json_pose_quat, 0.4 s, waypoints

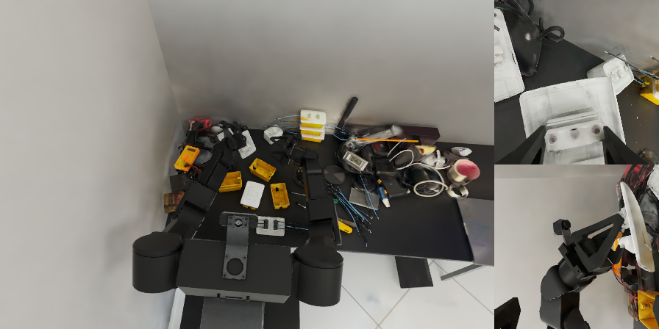R 575 -92 196, 32 95 0, 1 0 -100, 99. L 641 48 135, 71 -35 -62, 11 -80 58, 43. Camera -173 -35 1221, 53 3 -85, 7 -100 1
{"right": {"position": [0.575, -0.092, 0.196], "rotation": [0.699, -0.697, 0.113, -0.117], "gripper": 0.099}, "left": {"position": [0.641, 0.048, 0.135], "rotation": [0.264, 0.883, 0.166, 0.350], "gripper": 0.043}}

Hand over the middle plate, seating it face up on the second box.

{"right": {"rotation": [0.698, -0.696, 0.115, -0.123], "gripper": 0.100}, "left": {"position": [0.626, 0.043, 0.152], "rotation": [0.401, 0.812, 0.200, 0.375], "gripper": 0.026}}
